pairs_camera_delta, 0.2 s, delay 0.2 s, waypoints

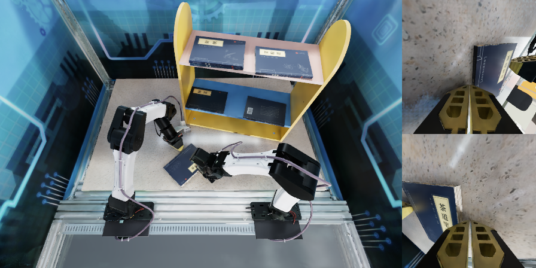R 13 171 869, -24 25 94, 66 75 -3, 0. L -106 74 923, 42 79 45, 56 16 -81, 0. Camera 849, -1 -50 -86

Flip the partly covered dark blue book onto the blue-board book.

R: position x=+0 y=-1 z=+3 rotation rx=+0.0 ry=+0.5 rz=+0.4 | L: position x=+4 y=-2 z=+7 rotation rx=+0.9 ry=-0.1 rz=-0.6
